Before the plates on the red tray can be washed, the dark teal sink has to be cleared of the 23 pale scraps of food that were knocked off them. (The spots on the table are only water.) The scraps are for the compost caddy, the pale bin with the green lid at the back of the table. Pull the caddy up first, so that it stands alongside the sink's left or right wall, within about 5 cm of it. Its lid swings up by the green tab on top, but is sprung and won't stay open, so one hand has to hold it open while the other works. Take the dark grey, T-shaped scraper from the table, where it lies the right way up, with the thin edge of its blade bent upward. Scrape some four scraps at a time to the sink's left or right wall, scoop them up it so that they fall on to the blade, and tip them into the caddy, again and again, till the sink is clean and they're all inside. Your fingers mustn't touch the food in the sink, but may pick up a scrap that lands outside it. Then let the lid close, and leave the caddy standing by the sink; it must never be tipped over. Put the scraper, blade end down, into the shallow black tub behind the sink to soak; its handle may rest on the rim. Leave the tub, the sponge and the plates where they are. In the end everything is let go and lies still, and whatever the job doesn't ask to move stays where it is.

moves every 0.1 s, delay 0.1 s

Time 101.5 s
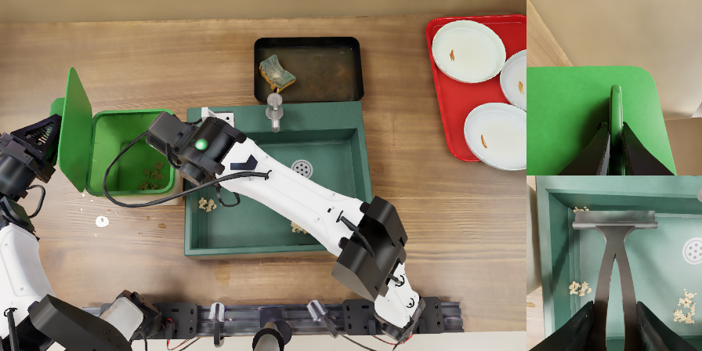C572 R478684311503595531600495505032 L411656326547507588519402498009

R495501499498501503490
R496500500
R498500501
hold
hold
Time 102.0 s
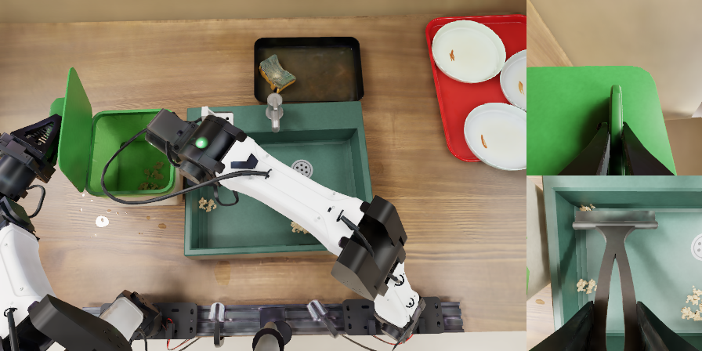C572 R476684311501596529600498503032 L411656326547507588519402498009

hold
R500503508499500500490
R500506515498500500490
R500509518497500500490
R500511516496499500490
R499511508496497500490
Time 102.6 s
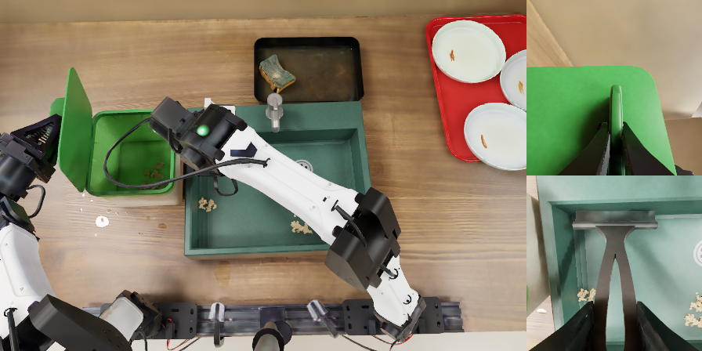C572 R476686316500597526600500501032 L411656326547507588519402498009

R501510507498498500490
R501506505
R501504504
R502503503
R503503503
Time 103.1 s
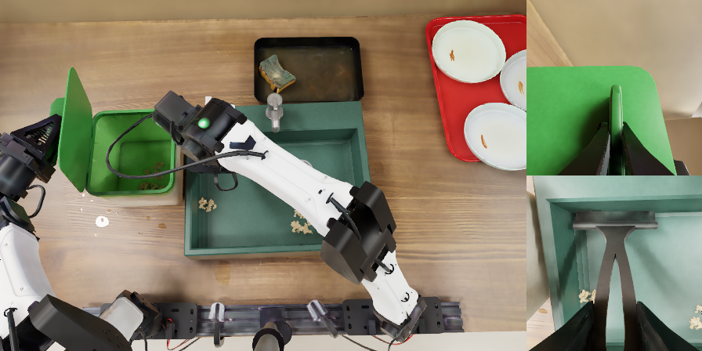C572 R475688317499597522600501501032 L411656326547507588519402498009

R503503503
R503503503
R503503503
R503503503
R504503502
R504503502
